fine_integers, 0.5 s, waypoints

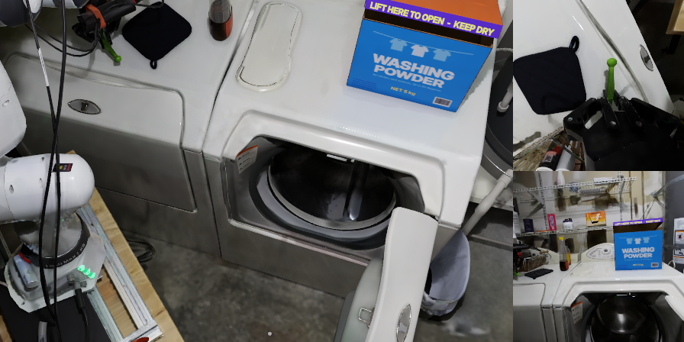R 326 474 42, 0 0 -100, -100 -3 0, 16. Camera 110 -576 1113, 27 40 -87, 83 -56 0
32578,47359,4230,-22490,21928,53,1594

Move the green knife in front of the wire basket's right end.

33079,48468,1630,-22171,22238,63,46
